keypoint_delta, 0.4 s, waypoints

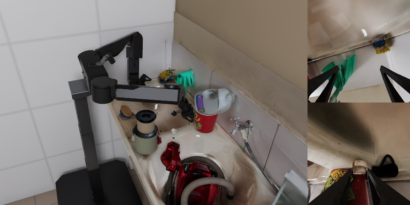R 254 1115 1430, 47 88 -9, 17 1 99, 37. L -15 1062 1797, 87 34 35, -26 -29 92, 99. Camera 1393, 0 56 83, 100 0 0

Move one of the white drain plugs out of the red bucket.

R461456453512501569489500496 L499502500
